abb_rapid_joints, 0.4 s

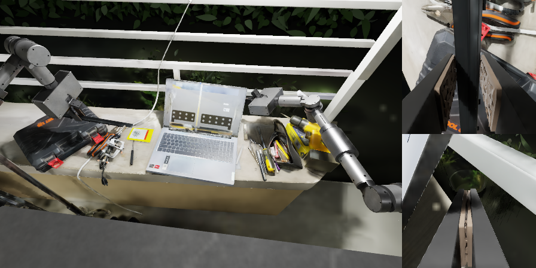R joints 139 -97 -74 -37 68 54 -78, 785 -107 119, 46 75 -48, 85 -53 0, 0. L joints 64 74 -92 -92 -39 106 74, 556 549 173, 10 -1 -99, -99 10 -10, 19. Torso joints 28. Base. Head 7 51. Camera 85 9 722, 62 7 -78, 12 -99 0
T_ROB_R: MoveAbsJ [139.0,-96.7,-74.0,-37.4,68.4,53.7,-78.4], vmax, fine, tool0;
T_ROB_R: g_MoveTo 0.0;
T_ROB_L: MoveAbsJ [64.1,73.9,-91.6,-92.1,-39.3,105.6,74.0], vmax, fine, tool0;
T_ROB_L: g_MoveTo 19.0;
Set_torso [28.0];
Set_base [0.0,0.0,0.0];
Set_head [6.9,51.5];

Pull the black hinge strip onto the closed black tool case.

T_ROB_L: MoveAbsJ [60.4,69.5,-92.6,-80.2,-42.8,107.2,81.5], vmax, fine, tool0;
T_ROB_L: g_MoveTo 14.2;
Set_head [6.9,51.4];
